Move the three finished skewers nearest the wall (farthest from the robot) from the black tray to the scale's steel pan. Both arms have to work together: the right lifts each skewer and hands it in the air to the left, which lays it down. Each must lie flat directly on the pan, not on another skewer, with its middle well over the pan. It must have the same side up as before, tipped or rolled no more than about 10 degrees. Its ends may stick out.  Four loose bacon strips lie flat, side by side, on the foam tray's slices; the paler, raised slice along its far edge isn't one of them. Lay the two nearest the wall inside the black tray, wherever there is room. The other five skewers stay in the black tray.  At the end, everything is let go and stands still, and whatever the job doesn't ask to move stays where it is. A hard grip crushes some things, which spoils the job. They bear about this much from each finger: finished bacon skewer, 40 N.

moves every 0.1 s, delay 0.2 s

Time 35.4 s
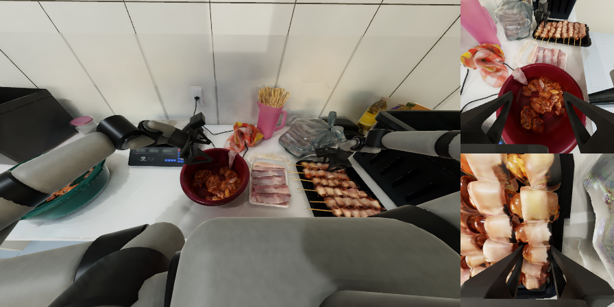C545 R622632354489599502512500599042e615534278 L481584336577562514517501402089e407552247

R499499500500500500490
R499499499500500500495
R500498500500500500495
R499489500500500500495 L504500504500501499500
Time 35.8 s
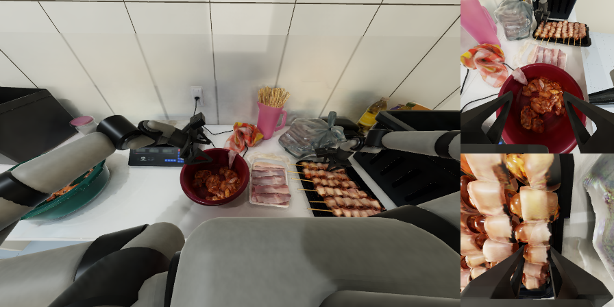C545 R622632354489599502512500599038e615534278 L481584336577562514517501402089e407552247

R499480501500500500505 L507500507500502498500
R494466504 L510500510
R490456507 L511499513502502498500
R470458508501498500500 L514500514501503498500
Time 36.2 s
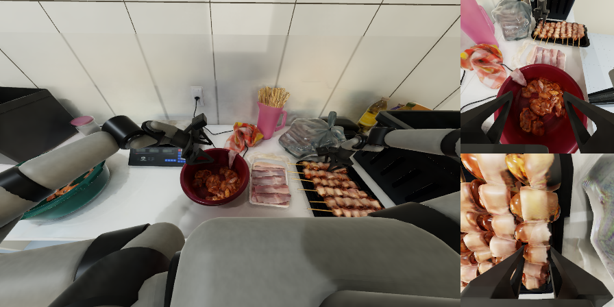C545 R622628353489599500513501599038e615531276 L483585337578561512516500401089e407551250

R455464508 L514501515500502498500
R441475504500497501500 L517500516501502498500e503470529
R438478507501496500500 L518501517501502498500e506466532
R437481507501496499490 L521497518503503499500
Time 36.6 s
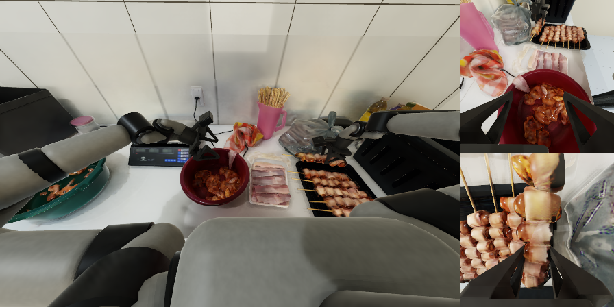C545 R609615354489599500512501599035e615522275 L488586342581558510512499401089e408544259

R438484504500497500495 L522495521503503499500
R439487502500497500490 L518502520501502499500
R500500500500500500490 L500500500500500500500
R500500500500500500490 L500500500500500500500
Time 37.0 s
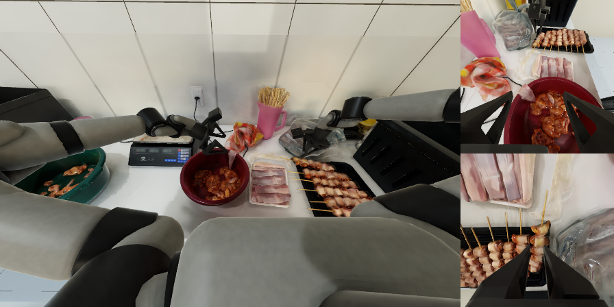C545 R583606358489599502508499600023e610516279 L496586350582556508509501400089e411534270

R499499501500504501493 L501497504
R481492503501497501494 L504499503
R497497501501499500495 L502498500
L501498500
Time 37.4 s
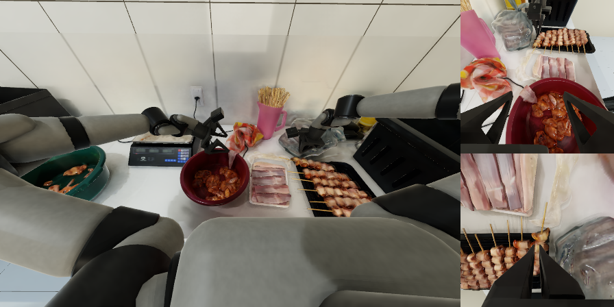C545 R580606358490599502507499600005e608515281 L496587351582557507508501400089e412533273

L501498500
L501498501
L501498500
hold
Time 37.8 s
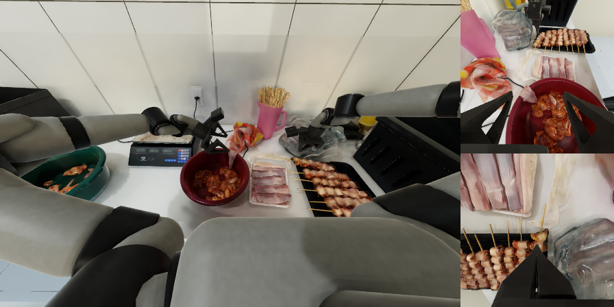C545 R580605358490599502507499600000e608515281 L497587351582556507508501400089e412533273

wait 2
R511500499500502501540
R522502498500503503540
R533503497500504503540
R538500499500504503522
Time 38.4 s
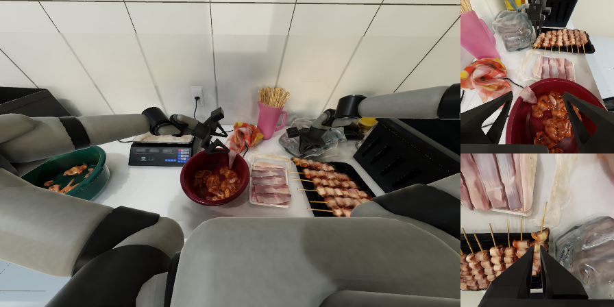C545 R582607357488599502508499600021e609515280 L497587350582556507508501400089e412533273

R545499500501504503509
R549501499501504503500
R546505498501504503500
R540508498501504503500
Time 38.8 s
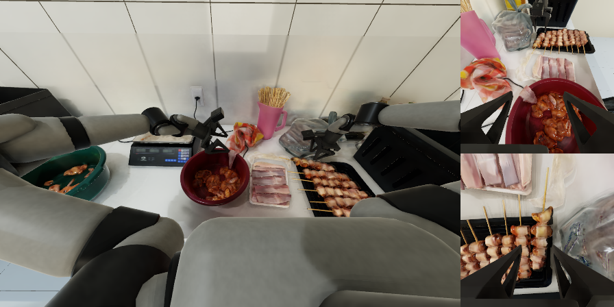C545 R598610355484599502513500599053e614520274 L497587350583556507508501400089e412533273

R526513499501504503500
R516520499500504503500
R505520498
R500514501
